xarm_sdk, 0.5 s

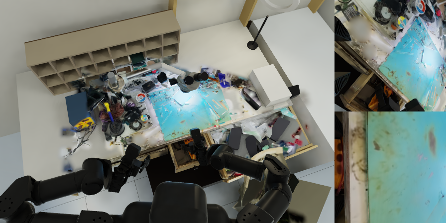R 466 -103 -106, 58 20 -79, 33 -94 0, 88. L 312 147 134, 59 -31 -74, -47 -89 0, 51. Camera 49 40 1222, 41 0 -91, 3 -100 2
right.set_servo_cartesian([466.2, -103.0, -105.6, 179.7, -38.0, 19.5])
right.set_gripper_position(792)
left.set_servo_cartesian([311.7, 147.1, 133.7, -179.7, -42.0, -27.9])
left.set_gripper_position(457)

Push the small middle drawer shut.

right.set_servo_cartesian([448.7, -108.5, -83.5, 179.7, -37.9, 19.5])
right.set_gripper_position(798)
left.set_servo_cartesian([311.7, 147.1, 133.6, -179.6, -41.9, -28.0])
left.set_gripper_position(467)
